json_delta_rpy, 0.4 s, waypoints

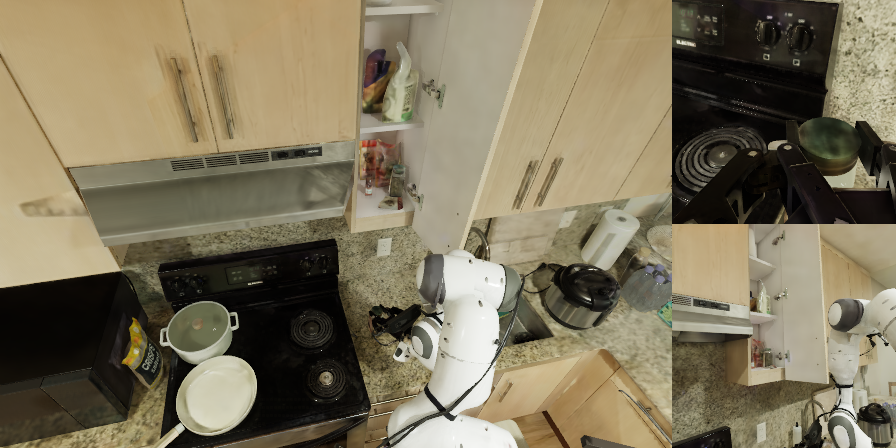R 560 -41 318, 89 38 -25, 39 -92 0, 44. Camera -218 289 1463, 74 -16 -65, -21 -98 0

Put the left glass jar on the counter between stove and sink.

{"arm": {"position": {"x": 35.5, "y": -27.7, "z": -138.9}, "rotation": {"roll": 1.0, "pitch": -1.1, "yaw": 1.0}, "grip": 0.05}}
